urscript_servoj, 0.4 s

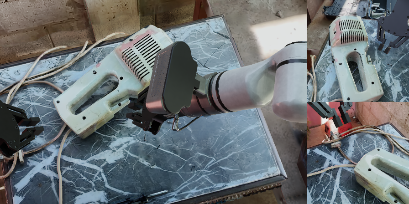R joints 51 71 -117 -105 -100 -58 179, 388 -18 81, 31 57 -76, 90 -43 4, 14. L joints -45 -64 97 73 69 87 -123, 387 148 129, 13 -66 -74, -98 -19 0, 13. Camera 119 21 790, 36 -10 -93, -26 -96 0
servoj([0.8942, 1.2447, -2.0473, -1.8340, -1.7517, -1.0092, 3.1295]) # right
rq_move(199) # right
servoj([-0.7798, -1.1172, 1.6904, 1.2751, 1.2041, 1.5220, -2.1507]) # left
rq_move(203) # left

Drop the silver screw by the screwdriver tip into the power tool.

servoj([1.2012, 1.2525, -2.1323, -1.5841, -1.6077, -1.3044, 3.1363]) # right
rq_move(193) # right
rq_move(206) # left
